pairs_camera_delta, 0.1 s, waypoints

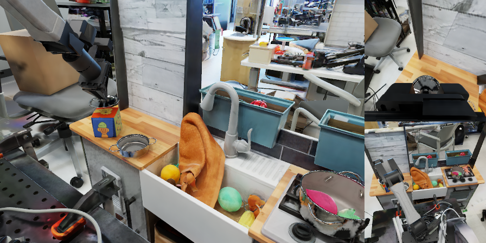R -262 -79 797, 16 30 94, 97 11 -20, 16. Camera 599, 0 -88 -47

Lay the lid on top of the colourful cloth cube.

position x=+0 y=+13 z=+6 rotation rx=-0.6 ry=+0.1 rz=+0.2 grip=-16
